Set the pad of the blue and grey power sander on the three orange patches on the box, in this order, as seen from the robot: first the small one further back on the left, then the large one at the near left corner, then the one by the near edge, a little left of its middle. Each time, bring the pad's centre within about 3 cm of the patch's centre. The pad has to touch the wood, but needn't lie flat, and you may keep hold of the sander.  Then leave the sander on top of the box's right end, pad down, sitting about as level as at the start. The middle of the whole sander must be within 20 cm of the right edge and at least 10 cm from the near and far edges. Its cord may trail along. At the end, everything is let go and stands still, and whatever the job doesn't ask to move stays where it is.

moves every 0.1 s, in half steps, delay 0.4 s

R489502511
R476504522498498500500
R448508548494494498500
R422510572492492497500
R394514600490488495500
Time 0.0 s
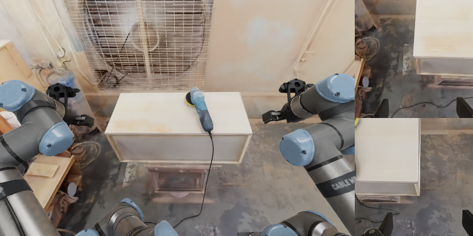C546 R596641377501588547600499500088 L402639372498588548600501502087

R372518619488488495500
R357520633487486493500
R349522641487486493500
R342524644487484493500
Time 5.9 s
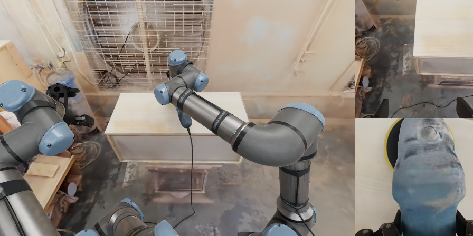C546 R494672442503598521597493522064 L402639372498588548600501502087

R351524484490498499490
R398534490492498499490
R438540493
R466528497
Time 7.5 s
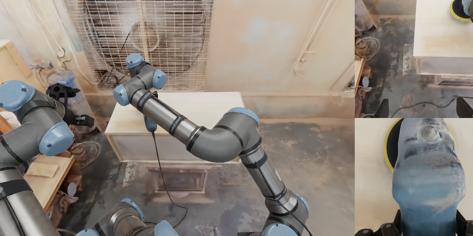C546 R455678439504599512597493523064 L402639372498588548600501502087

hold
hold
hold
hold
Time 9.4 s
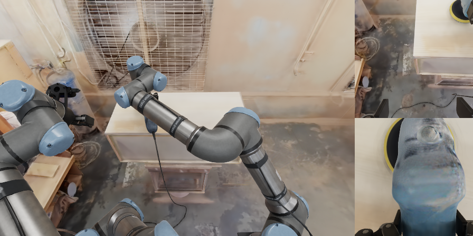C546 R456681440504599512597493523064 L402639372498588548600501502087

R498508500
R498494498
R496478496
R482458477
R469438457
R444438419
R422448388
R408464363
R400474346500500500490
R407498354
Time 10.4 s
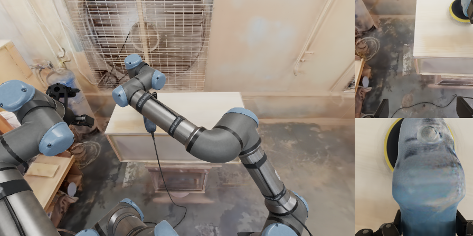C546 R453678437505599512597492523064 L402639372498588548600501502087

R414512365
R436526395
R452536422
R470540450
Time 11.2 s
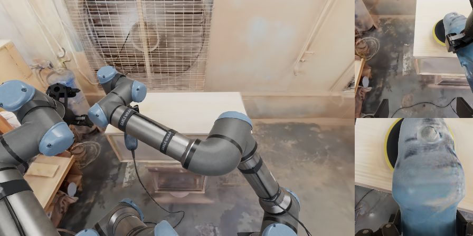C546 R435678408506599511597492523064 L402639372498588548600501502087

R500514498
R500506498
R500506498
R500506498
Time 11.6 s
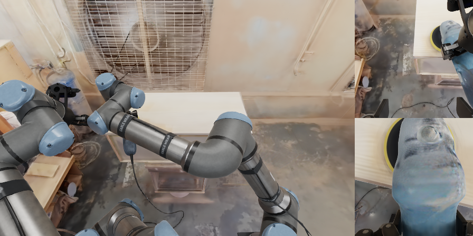C546 R434683407506599511597492523064 L402639372498588548600501502087

R500504498
R500504498
R500504498
R500504498
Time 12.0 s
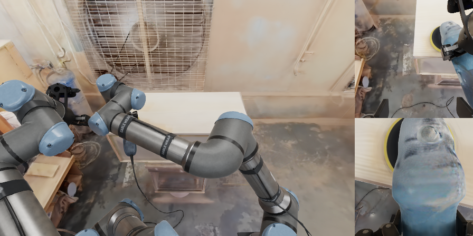C546 R434683407505599512597492523064 L402639372498588548600501502087

R500504498
R500490498
R500474498
R525452492
R547430486
R594430473
R637436464
R670454457
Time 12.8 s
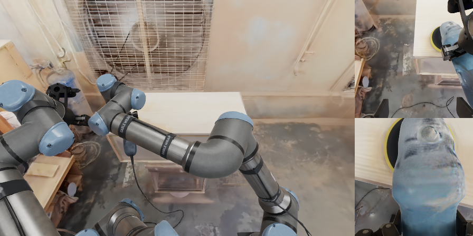C546 R434682406506599512597492523064 L402639372498588548600501502087

R688468454500500498490
R680486456
R670500459
R635520468
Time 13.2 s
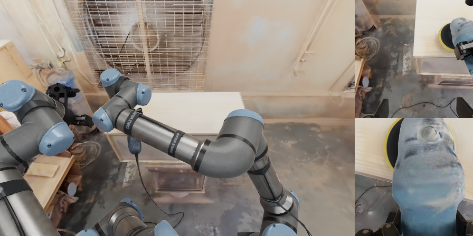C546 R445675403506599511597492523064 L402639372498588548600501502087

R604534474
R569540483
R543542489
R525536494
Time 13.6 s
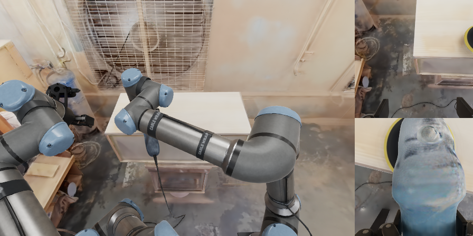C546 R467673398507599511597491523064 L402639372498588548600501502087

R514530497
R508524499
R504518500
R502510500
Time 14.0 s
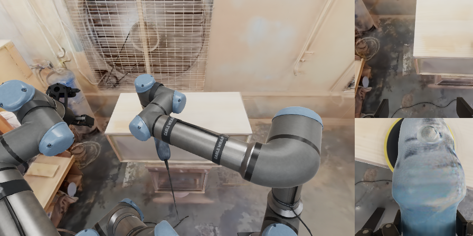C546 R474679396507599511597491523064 L402639372498588548600501502087

R502506500
hold
hold
hold
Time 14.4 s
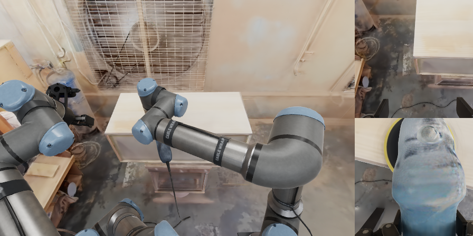C546 R475682396507599511597491523064 L402639372498588548600501502087

hold
hold
R502486502
R502472502
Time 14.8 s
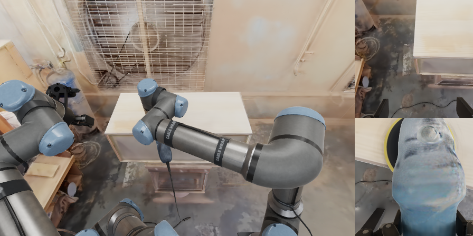C546 R475682396506599512597491523064 L402639372498588548600501502087

R521450512
R538430523502498502490
R579434544506498502490
R613440563508498503490
R642456577510500503490
R662472587510500503490
R673480592510500503490
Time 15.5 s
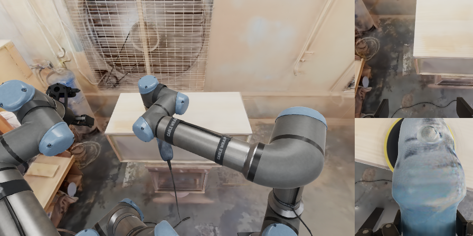C546 R478677398507599512597491524064 L402639372498588548600501502087

R679484596512500503490
R681488596512500503490
R681488596512500503490
R683488596512498503490
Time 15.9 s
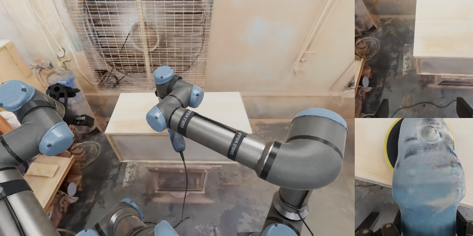C546 R495672407505599515597491524064 L402639372498588548600501502087

R683488598512498503490
R683490598512498503490
R683490598512500503490
R679490596512500503490
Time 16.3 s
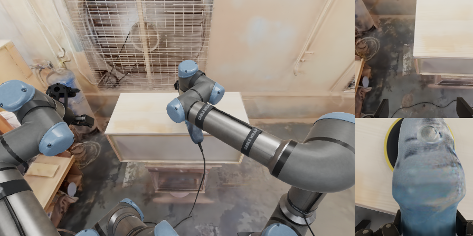C546 R517671419504598520597491523064 L402639372498588548600501502087

R677492594512500503490
R660504585510500503490
R643514575508500503490
R610526559508500503490
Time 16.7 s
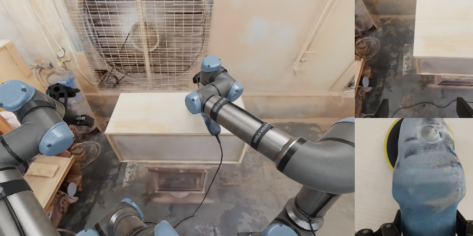C546 R538670431503597525597491523064 L402639372498588548600501502087

R583536547
R554540530
R533542519
R519538510
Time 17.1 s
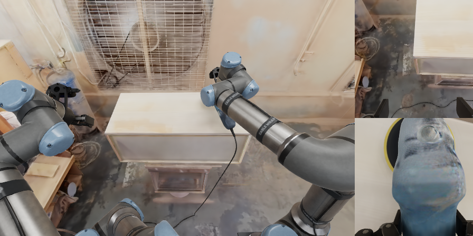C546 R557671441502596528597491523064 L402639372498588548600501502087

R510532505
R506526502
R502520502
R502512502
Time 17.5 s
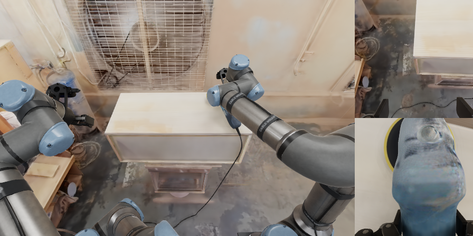C546 R563675444502595530597491523064 L402639372498588548600501502087

R500508502
hold
hold
hold
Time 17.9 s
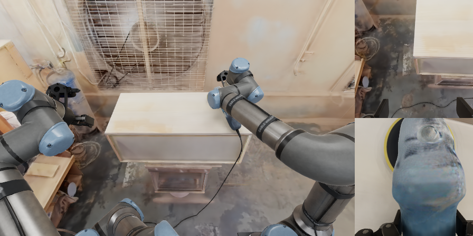C546 R564679445502595530597491523064 L402639372498588548600501502087

hold
R500500500500500500524
R500500500500500500524
R500488496500500500524
